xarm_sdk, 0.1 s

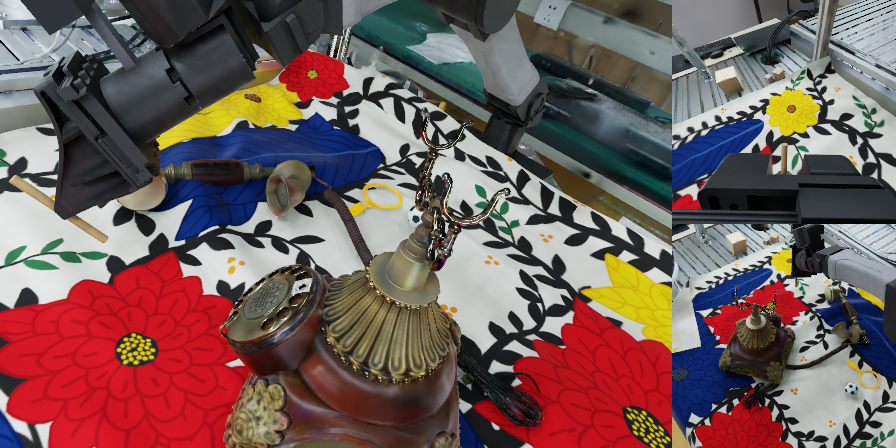R 653 -96 89, 73 -35 -59, -50 -86 -12, 5. Camera 765 254 369, -65 -46 -60, -69 69 22
arm.set_servo_cartesian([653.3, -96.1, 89.0, -168.7, -53.3, -39.3])
arm.set_gripper_position(58)

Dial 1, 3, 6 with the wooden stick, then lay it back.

arm.set_servo_cartesian([636.7, -107.8, 35.0, -178.9, -47.4, -31.4])
arm.set_gripper_position(0)
